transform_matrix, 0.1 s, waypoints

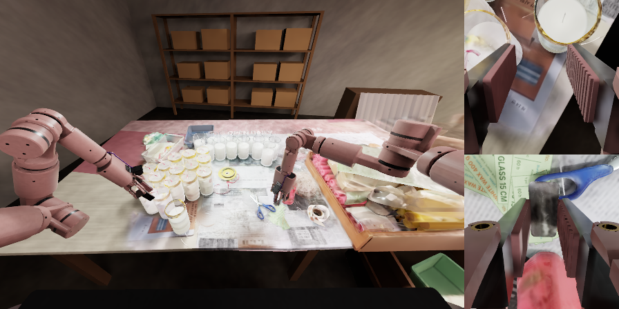R 524 -217 76, 0 0 -100, 79 62 0, 18. L 432 302 249, 18 -30 -94, -86 -50 -1, 35. Base. Camera 53 2 703, 80 0 -60, -1 -100 0
right matrix: -0.618 0.786 -0.001 0.524 0.786 0.618 0.004 -0.217 0.004 0.001 -1.000 0.076; gripper: 0.018
left matrix: 0.470 -0.864 0.180 0.432 -0.812 -0.503 -0.296 0.302 0.346 -0.007 -0.938 0.249; gripper: 0.035
base: 0.000 0.000 0.000

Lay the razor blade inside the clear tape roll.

right matrix: -0.617 0.787 -0.003 0.524 0.787 0.617 0.003 -0.217 0.005 -0.001 -1.000 0.076; gripper: 0.015
left matrix: 0.474 -0.862 0.179 0.432 -0.809 -0.507 -0.297 0.302 0.347 -0.005 -0.938 0.248; gripper: 0.036
base: 0.002 0.004 0.020
